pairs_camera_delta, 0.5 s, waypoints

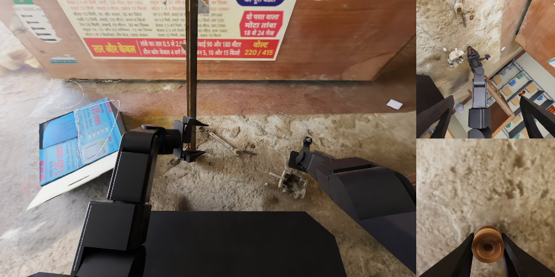R 394 114 838, 11 23 97, 94 29 -17, 34. L -15 1 583, 83 0 55, 11 -98 -18, 83. Base. Camera 802, -1 -50 -86

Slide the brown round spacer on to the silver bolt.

R: position x=+0 y=+1 z=+0 rotation rx=-0.2 ry=+0.0 rz=+0.0 grip=-34 | L: position x=+59 y=+12 z=-1 rotation rx=-15.3 ry=+11.5 rz=-8.3 grip=+1 | base forward=+0 left=+0 turn_left=+0.0
